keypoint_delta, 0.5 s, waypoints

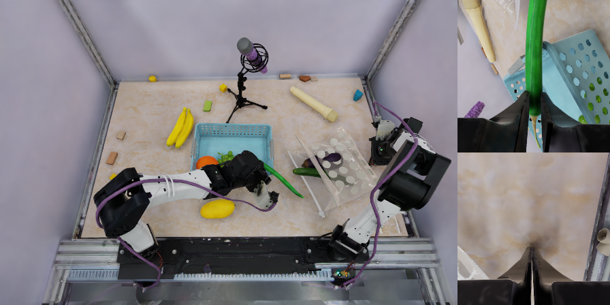R 508 947 475, -1 91 41, 100 1 1, 0. L 80 844 415, 66 64 39, -50 76 -40, 13. Camera 964, -3 87 48, 100 3 0

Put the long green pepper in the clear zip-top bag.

R500500500500500500500500500 L502490501513478515498496503
